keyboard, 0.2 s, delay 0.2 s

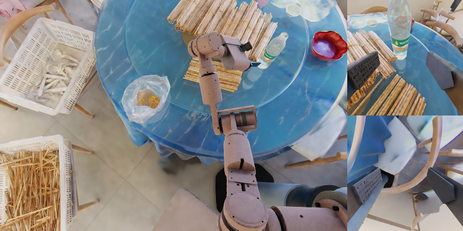R 966 846 297, 2 100 3, 100 -2 -8, 82. L 327 791 501, 81 53 24, 32 -5 -95, 82. Camera 982, -2 96 28, 100 2 0

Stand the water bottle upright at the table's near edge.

L> d1 r2 w2
